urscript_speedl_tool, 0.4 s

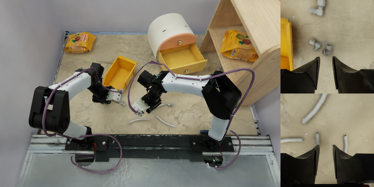R 40 842 360, -31 93 -19, -70 -9 71, 31. L -201 842 395, 33 95 -3, -23 5 -97, 32. Camera 879, -1 89 46, 100 1 0

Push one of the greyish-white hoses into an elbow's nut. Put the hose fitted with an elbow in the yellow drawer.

speedl(in_tool([0.002, 0.001, -0.001, 0.00, -0.01, 0.01]), a=5) # right
rq_move(169) # right
speedl(in_tool([0.000, 0.000, 0.000, 0.00, 0.00, 0.00]), a=5) # left
rq_move(162) # left
